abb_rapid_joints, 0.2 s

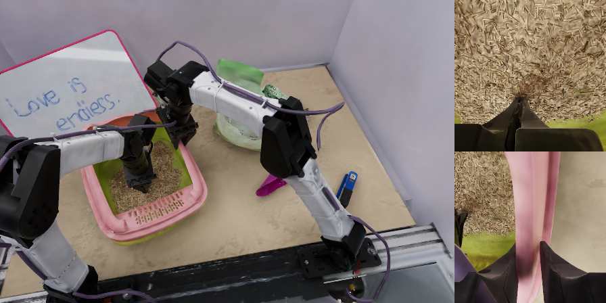R joints 44 136 133 -66 0 22, 356 63 122, 23 25 -94, 39 -91 -14, 20. L joints -26 102 60 -38 -10 -32, 283 184 22, 21 9 -97, 13 -99 -7, 0. Camera -124 1 749, 56 -9 -82, -16 -99 0
T_ROB_R: MoveAbsJ [44.1,136.0,133.0,-66.4,-0.2,21.9], vmax, fine, tool0;
T_ROB_R: g_MoveTo 20.2;
T_ROB_L: MoveAbsJ [-25.5,102.3,60.0,-38.2,-10.4,-32.0], vmax, fine, tool0;
T_ROB_L: g_MoveTo 0.0;

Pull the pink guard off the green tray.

T_ROB_R: MoveAbsJ [45.6,136.4,142.7,-74.3,1.0,24.7], vmax, fine, tool0;
T_ROB_R: g_MoveTo 0.0;
T_ROB_L: MoveAbsJ [-25.0,104.0,57.7,-36.4,-10.4,-31.5], vmax, fine, tool0;
